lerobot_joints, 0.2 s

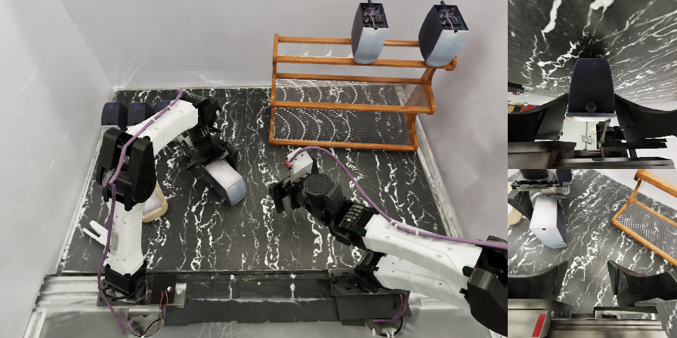R joints 48 55 22 10 15 5, 242 -102 129, 79 48 -38, 53 -85 4, 86. L joints -26 124 102 -76 12 -65, 304 82 74, -22 -13 -97, 65 -75 -5, 90. Camera -139 -20 849, 51 0 -86, -4 -100 -2
{"right_j1.pos": 47.7, "right_j2.pos": 55.1, "right_j3.pos": 21.9, "right_j4.pos": 9.9, "right_j5.pos": 15.4, "right_j6.pos": 4.6, "right_grip.pos": 94, "left_j1.pos": -25.7, "left_j2.pos": 124.3, "left_j3.pos": 101.7, "left_j4.pos": -76.1, "left_j5.pos": 12.5, "left_j6.pos": -65.2, "left_grip.pos": 98}

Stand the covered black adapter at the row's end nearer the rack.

{"right_j1.pos": 34.7, "right_j2.pos": 52.6, "right_j3.pos": 36.0, "right_j4.pos": -0.2, "right_j5.pos": 9.0, "right_j6.pos": 1.9, "right_grip.pos": 93, "left_j1.pos": -25.4, "left_j2.pos": 124.3, "left_j3.pos": 101.5, "left_j4.pos": -75.4, "left_j5.pos": 14.6, "left_j6.pos": -63.8, "left_grip.pos": 98}
